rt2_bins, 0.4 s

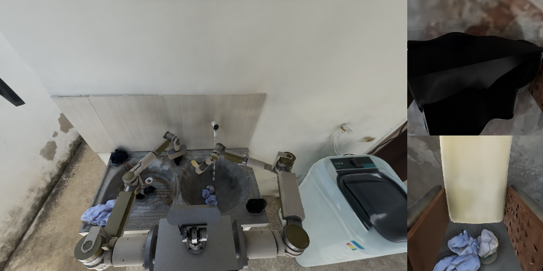R 546 -27 76, 29 31 -91, 75 -67 1, 36. L 681 151 18, 17 8 -98, 44 -90 0, 69. Camera -111 -14 1163, 68 -4 -74, -5 -100 1

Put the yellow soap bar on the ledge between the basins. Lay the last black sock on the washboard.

0 128 128 128 128 128 128 155 128 128 128 128 128 128 90
